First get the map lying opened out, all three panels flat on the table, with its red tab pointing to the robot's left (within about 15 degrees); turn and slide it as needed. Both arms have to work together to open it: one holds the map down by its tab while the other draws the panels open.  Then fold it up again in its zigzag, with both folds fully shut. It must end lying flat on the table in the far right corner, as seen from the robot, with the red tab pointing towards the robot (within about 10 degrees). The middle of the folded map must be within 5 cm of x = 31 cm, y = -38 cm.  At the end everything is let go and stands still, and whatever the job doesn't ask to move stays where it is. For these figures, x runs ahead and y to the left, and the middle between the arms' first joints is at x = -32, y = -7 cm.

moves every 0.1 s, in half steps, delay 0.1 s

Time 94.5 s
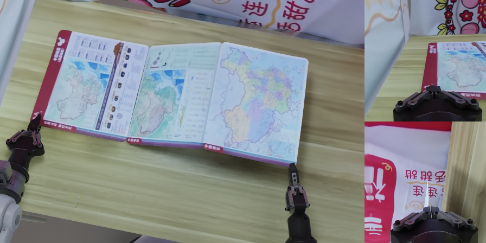C574 R560758301500502600509600498003e586718148 L403780339514543589599500484000e377727185

R508536500492498493514 L502520489
R498524500486500501510e497498497 L504518491
R497506505485500505523e499494494 L504518491
R500492508487502507517 L504520489
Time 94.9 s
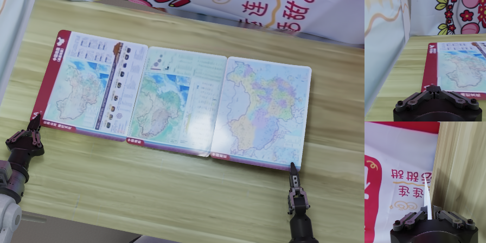C574 R562768300499512599512599488015e586718148 L403780340514543589599501484000e377727185

R500490510485502505527 L504518489
R501492512485502505519 L504518491
R501490512487502507528 L504518491
R500492510485502507519 L504518489
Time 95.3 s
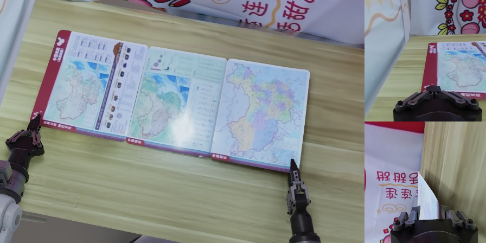C574 R562770300500526596507596474046e588716149 L403780340514543589599501484000e377727185

R501492512485500507525 L504518489
R501490512487500507516 L504518491
R500496510491500504510 L504518491
R500500508493500504500 L504520489
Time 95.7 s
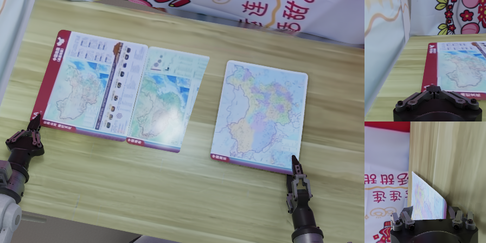C574 R563772301499538592501592462073e591714151 L403780340514543589599501484000e377727185

R499500506 L504518489
L504518491
L504518491
L504518489
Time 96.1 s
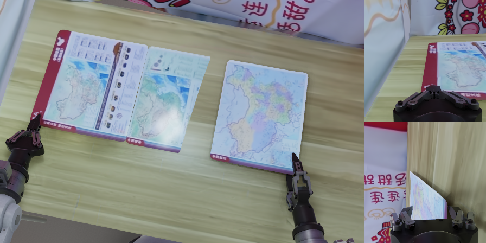C574 R563772302499540591500591460074e592715152 L403780340514544589599501484000e377727185

L504518489
L504518491
L504518491
L504518489
L504518489
L504518491
L504518491
L504518489
L504518489
R500492500503500497500 L504518491
R500484500509500496500 L504518491
R500478500515498495487 L504518489
R500476502519498494487 L504518489
R500480502521500493474 L504518491
